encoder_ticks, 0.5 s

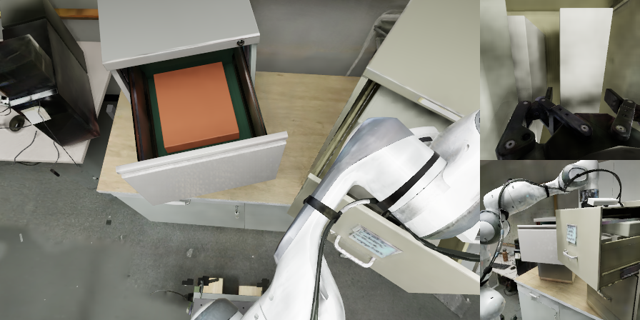R joints 2 4 -47 -69 1 72 -102, 382 -362 608, -2 -1 -100, -84 54 1, 88. Camera 196 -58 1299, 36 3 -93, 6 -100 -1
2066,2091,1518,1259,2061,2870,884,88

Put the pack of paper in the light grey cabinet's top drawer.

2077,2046,1534,1183,2044,2917,888,87
